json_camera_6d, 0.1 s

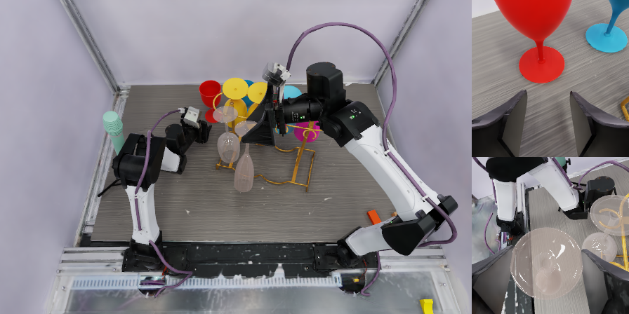R 32 -71 692, -97 7 25, 14 -68 72, 70. L -124 -129 1115, 45 -71 55, 89 38 -24, 46. Camera 965, -2 -50 -87
{"right": {"position": [0.032, -0.071, 0.692], "rotation": [-0.215, -0.728, -0.651, 0.135, -0.682, 0.718], "gripper": 0.070}, "left": {"position": [-0.124, -0.129, 1.115], "rotation": [0.042, -0.596, -0.802, 0.892, 0.384, -0.238], "gripper": 0.046}}

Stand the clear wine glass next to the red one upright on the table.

{"right": {"position": [0.018, -0.074, 0.679], "rotation": [-0.178, -0.812, -0.556, 0.113, -0.578, 0.808], "gripper": 0.029}, "left": {"position": [-0.135, -0.123, 1.059], "rotation": [0.073, -0.429, -0.900, 0.869, 0.471, -0.154], "gripper": 0.046}}
